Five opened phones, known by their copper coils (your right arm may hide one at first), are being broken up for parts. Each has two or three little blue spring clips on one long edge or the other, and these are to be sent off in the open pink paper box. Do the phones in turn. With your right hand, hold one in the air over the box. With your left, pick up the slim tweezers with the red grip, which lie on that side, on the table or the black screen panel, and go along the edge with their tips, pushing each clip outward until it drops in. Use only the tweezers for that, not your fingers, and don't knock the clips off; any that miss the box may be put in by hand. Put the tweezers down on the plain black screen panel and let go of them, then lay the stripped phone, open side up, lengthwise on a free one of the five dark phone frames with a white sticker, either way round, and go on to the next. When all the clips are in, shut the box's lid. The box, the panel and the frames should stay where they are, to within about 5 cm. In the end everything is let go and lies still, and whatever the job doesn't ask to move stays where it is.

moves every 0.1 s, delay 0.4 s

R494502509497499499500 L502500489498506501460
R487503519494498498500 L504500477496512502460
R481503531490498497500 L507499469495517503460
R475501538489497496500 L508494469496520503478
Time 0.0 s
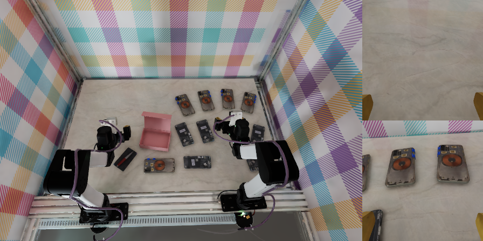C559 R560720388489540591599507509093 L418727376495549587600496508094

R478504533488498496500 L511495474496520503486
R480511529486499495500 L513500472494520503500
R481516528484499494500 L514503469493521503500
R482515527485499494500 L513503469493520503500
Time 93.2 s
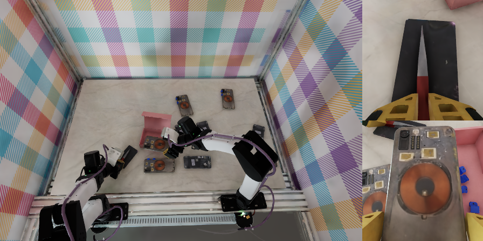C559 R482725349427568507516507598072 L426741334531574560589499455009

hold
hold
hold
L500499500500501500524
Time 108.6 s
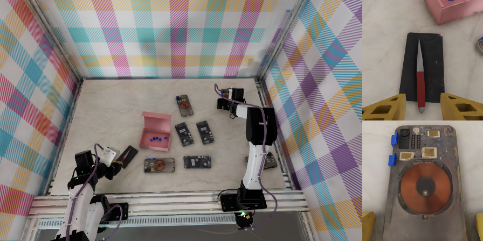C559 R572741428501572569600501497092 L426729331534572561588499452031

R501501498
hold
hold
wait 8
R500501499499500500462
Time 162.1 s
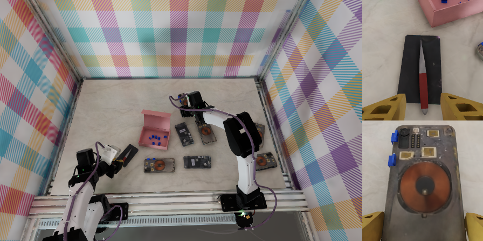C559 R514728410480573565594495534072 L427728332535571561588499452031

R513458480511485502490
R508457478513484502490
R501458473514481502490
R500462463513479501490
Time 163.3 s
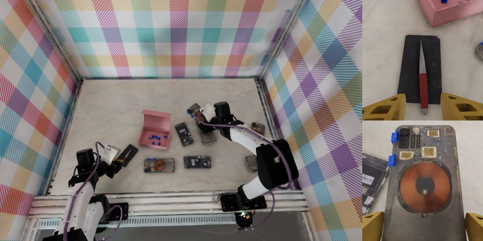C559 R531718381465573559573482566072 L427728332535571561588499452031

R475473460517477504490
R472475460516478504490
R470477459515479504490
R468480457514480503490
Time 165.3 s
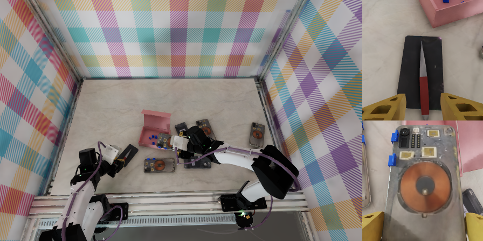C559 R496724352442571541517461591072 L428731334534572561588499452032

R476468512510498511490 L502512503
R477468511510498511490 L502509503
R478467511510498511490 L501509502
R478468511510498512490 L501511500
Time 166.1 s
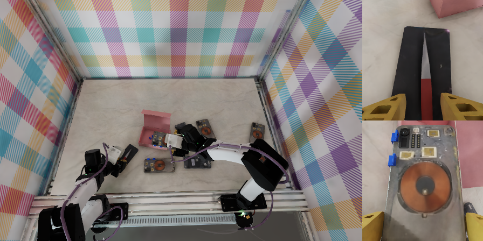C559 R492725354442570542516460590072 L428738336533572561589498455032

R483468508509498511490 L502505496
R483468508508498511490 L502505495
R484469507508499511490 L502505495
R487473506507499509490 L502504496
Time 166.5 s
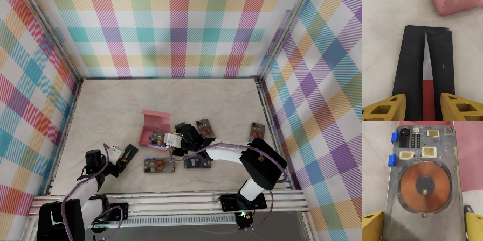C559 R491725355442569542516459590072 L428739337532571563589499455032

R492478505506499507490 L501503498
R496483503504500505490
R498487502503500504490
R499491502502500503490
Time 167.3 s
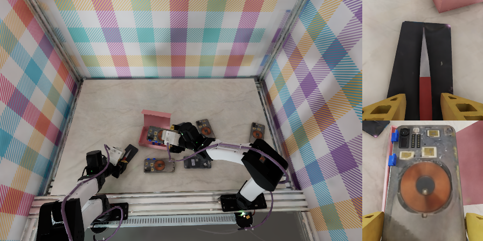C559 R486718357436561547519454587072 L428740336532572562589499455032

R502503499
R502503499
R501503498
R501503498
R501503498
R501503498
R501503498
R501503498
R501503499
R501503498
R501503498 L500500500500499500468
R501503498 L500500500500499500468
R501503499 L500500500500499500487
R501503499 L500500499500499500492
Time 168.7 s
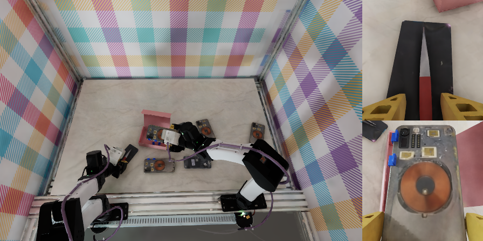C559 R486717358435559547520453586072 L428741336532572562589498455032

R501503499 L500500499500500500492
R501503499 L500500499500500500492
R501503499
R501503499
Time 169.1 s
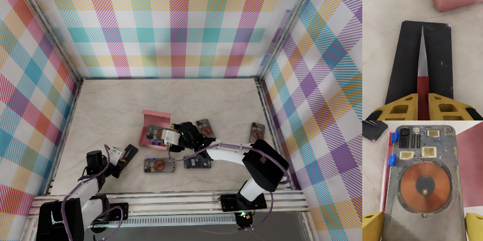C559 R486717358435559547520453586072 L428741336532572562589498455009

R501503499
R501503499
R501503499
R501502499
hold
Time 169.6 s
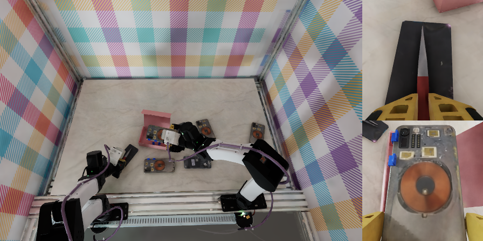C559 R486717357435559547520453586072 L428741336532572562589499455009

hold
hold
hold
hold
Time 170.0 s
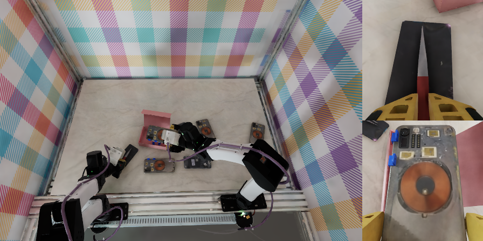C559 R486717357435560547520454586072 L428741336532572562589499455009

R501500503 L500494500502500500492
R501501506 L500488500504500499492
R501501509 L497477500508504500492
R501502511 L494470499509508501492
R501502513 L490466500505515506492
R499503514 L488460504502522509492
R498503514 L494459511500527512492
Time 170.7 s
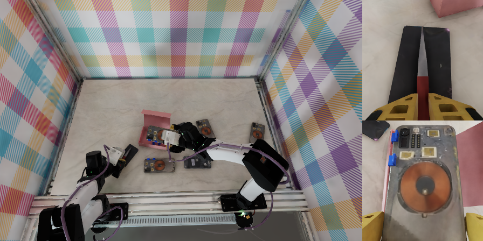C559 R486717357435560546519454587072 L428738336532569565589501455009

R497503516 L501463512498529513492
R496501517 L510473511496529512492
R494498518502498500490 L513476512496529512492
R494499517503498500490 L514475515497528513492
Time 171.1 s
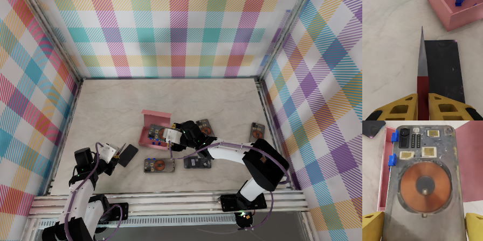C559 R488718359435561546521455587072 L420724340531568567584513448009

R494500517503498500490 L513476517497527514492
R495502515503498500490 L512478518496525514492
R494503515503498500490 L510479518496524515492
R493501516503498501490 L510481517495524515492
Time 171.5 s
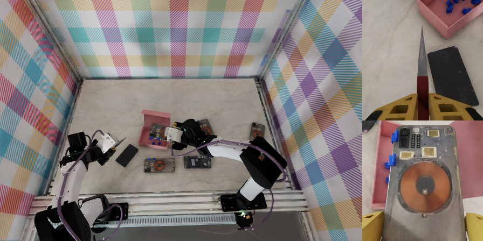C559 R489719362436561546521456587072 L422717345537574556568520429009

R492500517504498501490 L510482517495524515492
R491496516505498502490 L511483517495524515492
R491494514505498502490 L512483516495524515492
R490492512505498503490 L514483517495524515492
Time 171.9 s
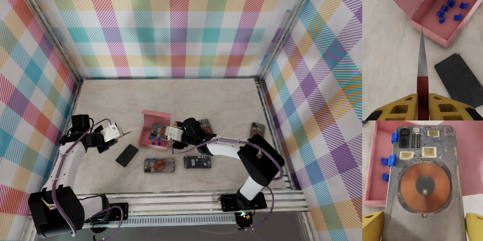C559 R490722363437563545520457588072 L426707354539580545542528414009

R491492512505498503490 L516483517495524515492
R491492513505499503490 L522487517495525515492
R491492512505499502490 L526491515495525515492
R493493511505499502490 L529507504495521513492
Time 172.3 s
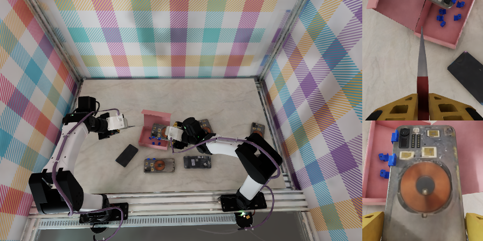C559 R490723364437564544519458589072 L430700362536585537520532407009

R495494507504499501490 L526519494495516510492
R498497504 L520527488494511508492
L516527491495509507492
L509520496496506505492
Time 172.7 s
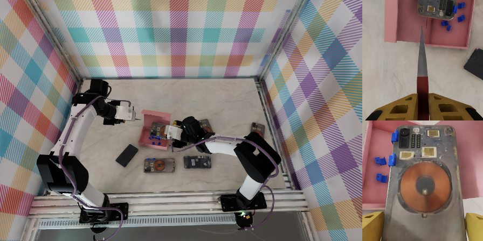C559 R488722366436561546519456587072 L439693371532590530489535407009

L507518502497503503492
L506518506498502502492
L507520507498501502492
L508520507
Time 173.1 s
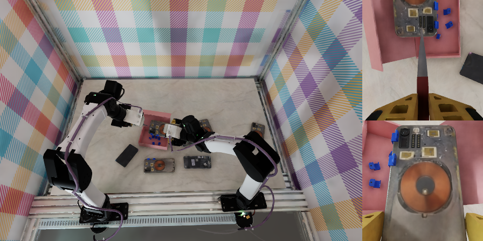C559 R488721367435560547519454586072 L446698367529593523477530407009

L508519507
L507518508
L507518507
L506517507
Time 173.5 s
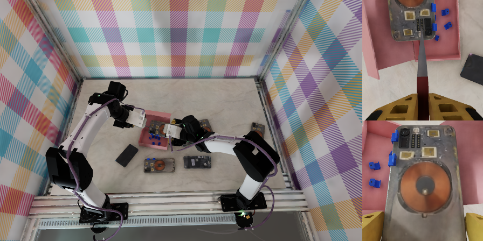C559 R488721367435560547519454586072 L447700367528593523476530408009

L505515505
L504513504
L503512503
L503512502497500500492
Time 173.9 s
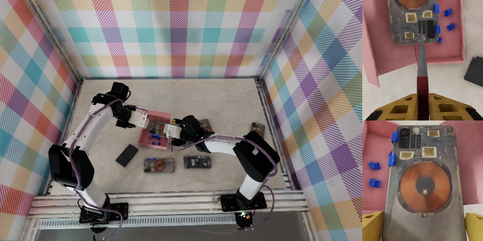C559 R488721367435560547519454586072 L449702369528593523475530408009

L502512502497500500492
L502510501
L502506500
hold
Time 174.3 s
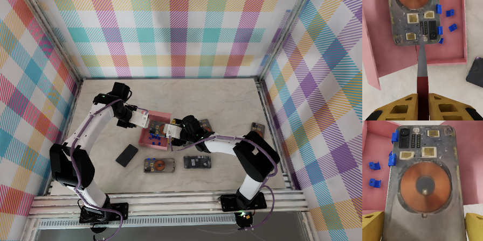C559 R488721367435560547519454586072 L449703370527593523475530408009

hold
hold
hold
L499505502
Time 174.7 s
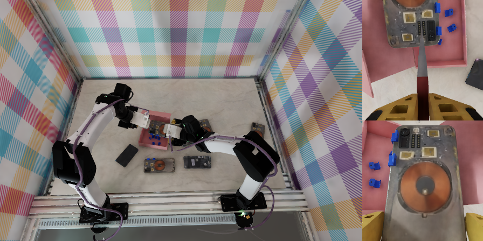C559 R488721367435560547519454586072 L449705370527594521475528407009

L499510503
L499511503
L499511502
L498508501
L498507500
L498506499501501500492
L498504499
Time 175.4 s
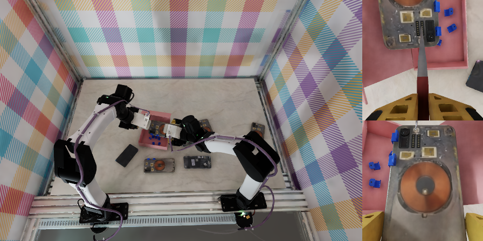C559 R488721367435560547519454586072 L450708370527594520475527407009

L498503498
L498501499
R499498500 L498498500
R498495501 L498494501
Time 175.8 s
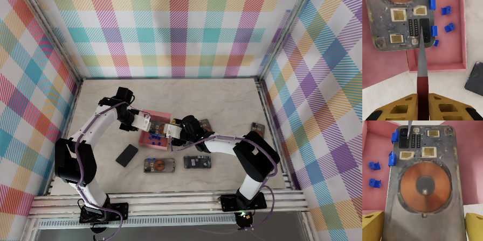C559 R488722367435560546519454587072 L449712369527594519475526407009

R498495501 L498493502
R498495501 L498493501
R498495501 L498494501
R498495501 L498494501
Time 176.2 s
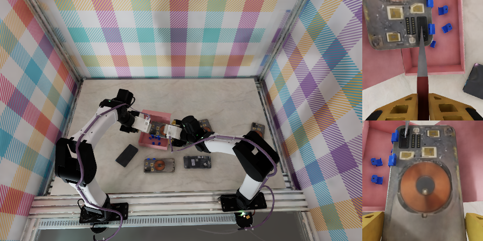C559 R488723367436562546518455587072 L449714368527595518475525407009

R498495501 L499494501
R498496501 L499494501
R499497501 L499496500
L499497500
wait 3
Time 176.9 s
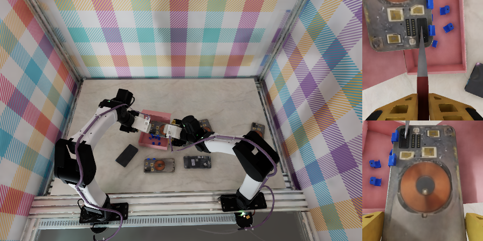C559 R488722367435560546519454587072 L449713369527594520474527407009

L498501499
L497503497
L497505495
L496506493
L496507492
L496507492
L495508490
L495509489
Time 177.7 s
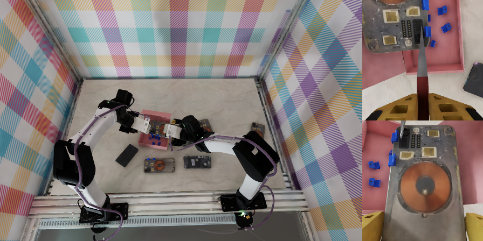C559 R488722367435560547519454587072 L449713367527594520473527408009

L496509490
L496509490
L497507493
L497506494
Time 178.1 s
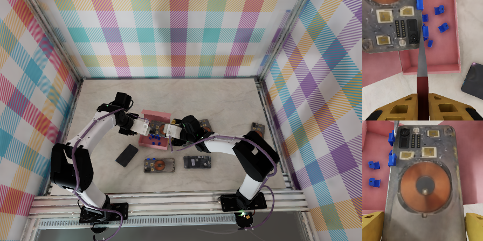C559 R488722367435560546519454587072 L448714365528594522474529408009

L497504497
L498503499
L498502501
L499502501
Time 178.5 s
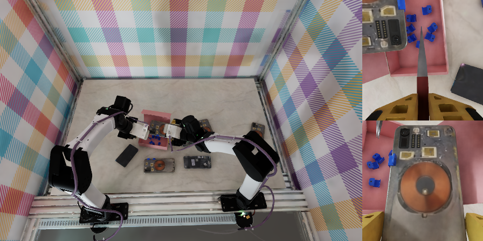C559 R488722367435560546519454587072 L448716362527594520473527407009

L499502500
L498502500
L498502500
hold
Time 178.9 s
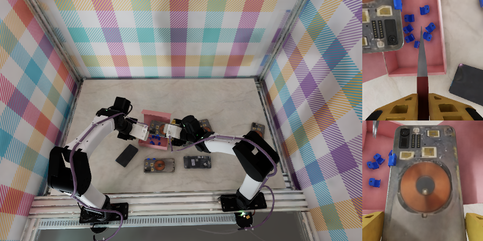C559 R488722367435560546519454587072 L447717361527594520473528408009

hold
hold
hold
L499492497
L498483495
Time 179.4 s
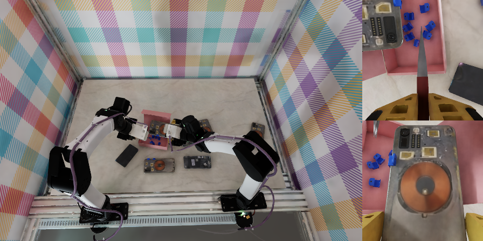C559 R488722367435560546519454587072 L447717361527594520474528408009

L500475496
L503468499
L512469508
L519475513
L524483516496500501492
L526494516493499501492
L517503509491498502492
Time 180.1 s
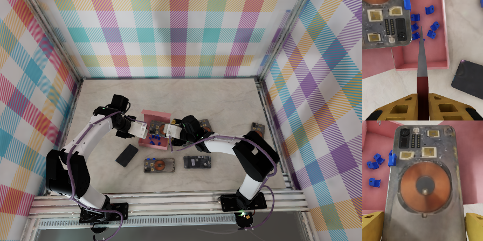C559 R488722367435560546519454587072 L447710363528593523474531408009

L510512504492497502492
L507517501493497502492
L506522500494498502492
L506526500494499502492
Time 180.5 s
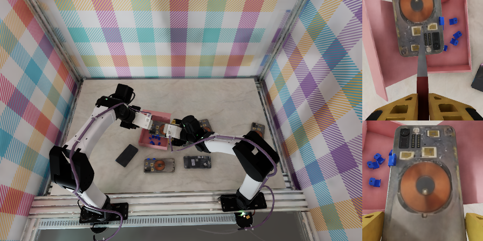C559 R488722367435560546519454587072 L455702370530592526473534410009

L504525499494499502492
L504524499495499502492
L504522499496498501492
L504521498497498501492
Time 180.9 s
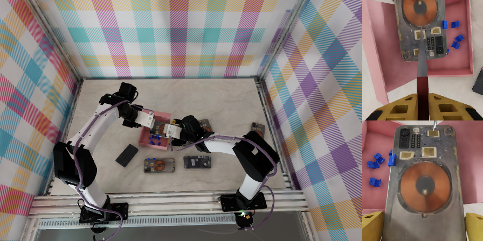C559 R488722367435560546519454587072 L455703370529593524473532409009

L504520498497499501492
L504517498
L504514498
L504512498
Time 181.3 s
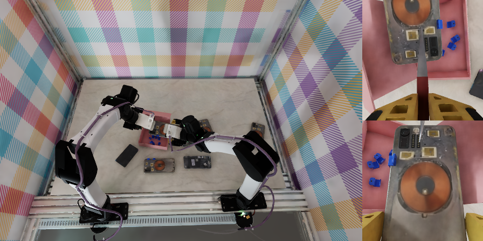C559 R488722367435560546519454587072 L455708369528594521473529408009

L504508499
L504504501
L504503501
L504503500
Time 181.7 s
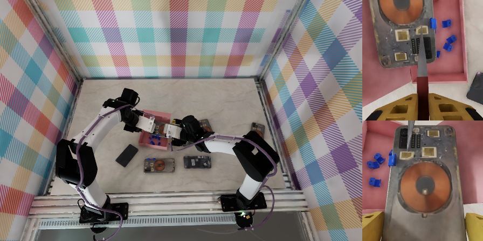C559 R488722367435560546519454587072 L455712368528594520473527408009

L504503500
L502503500
L500503501
L500503501
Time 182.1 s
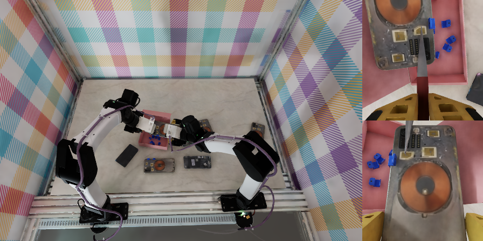C559 R488722367435560546519454587072 L455712368528594520473528408009

L500503501
L500503501
L500503501
L500502501
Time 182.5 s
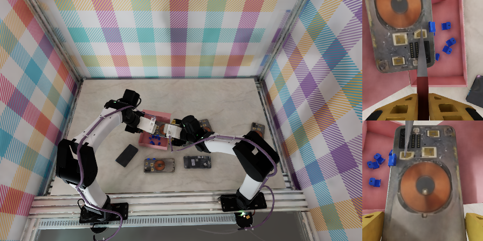C559 R488722367435560546519454587072 L456712368528594520474528408009

hold
hold
hold
L501501498
